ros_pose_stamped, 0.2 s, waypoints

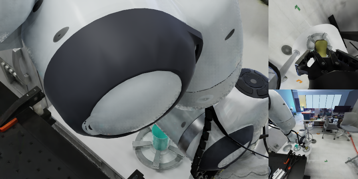R 571 -172 61, 0 0 -100, -86 51 0, 40. Camera 160 -316 885, 44 44 -79, 71 -70 0
pose: {position: {x: 0.5712, y: -0.1718, z: 0.0614}, orientation: {x: 0.497, y: -0.867, z: 0.000, w: 0.002}}
gripper: {position: 0.0404}

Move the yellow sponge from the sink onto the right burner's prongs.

pose: {position: {x: 0.5725, y: -0.1718, z: 0.0593}, orientation: {x: 0.498, y: -0.867, z: -0.002, w: 0.002}}
gripper: {position: 0.0001}
